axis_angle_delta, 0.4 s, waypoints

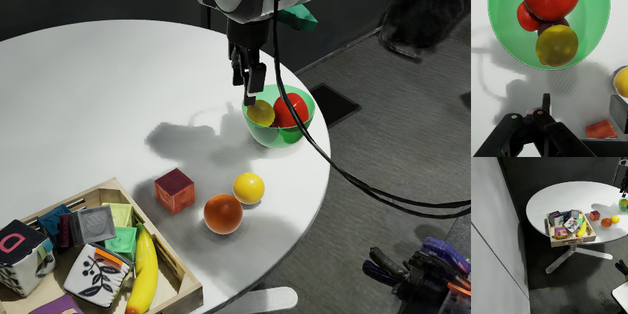R 627 -225 161, 2 4 -100, -79 61 1, 64. Camera 121 525 824, 42 -60 -68, -82 -57 0

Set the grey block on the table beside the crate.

position: -1.1 11.5 3.7; rotation: 0.32 0.01 -0.95 28.0; gripper: 7.3
